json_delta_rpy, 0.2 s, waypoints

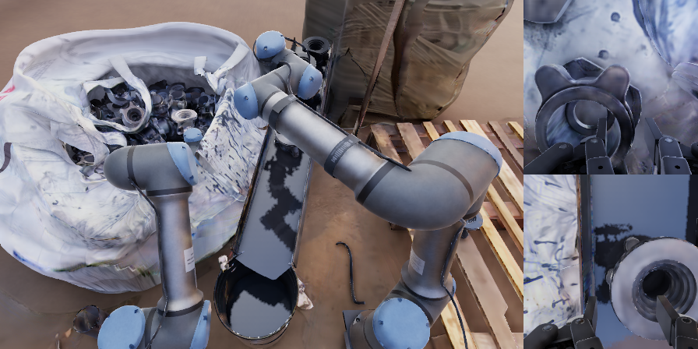R 623 -74 533, 22 -11 -97, -27 -96 5, 53. L 718 274 83, 1 0 -100, 75 66 1, 35. Camera -123 -14 1148, 63 0 -78, -2 -100 -2

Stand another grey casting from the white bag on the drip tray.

{"right": {"position": {"x": 0.0, "y": 0.0, "z": -0.1}, "rotation": {"roll": 0.6, "pitch": 0.0, "yaw": 0.2}, "grip": 0.62}, "left": {"position": {"x": -0.3, "y": -1.8, "z": -13.1}, "rotation": {"roll": -0.5, "pitch": 0.2, "yaw": 0.3}, "grip": 0.41}}
